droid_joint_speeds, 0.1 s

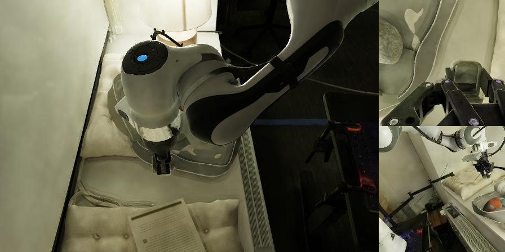R joints -4 40 23 -85 -22 120 11, 690 157 133, 0 -6 -100, -25 97 -5, 38. Camera 582 513 744, 8 -62 -78, -99 -13 0

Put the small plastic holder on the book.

[0.00, 0.00, -0.01, -0.03, -0.01, 0.05, 0.00, 1.00]
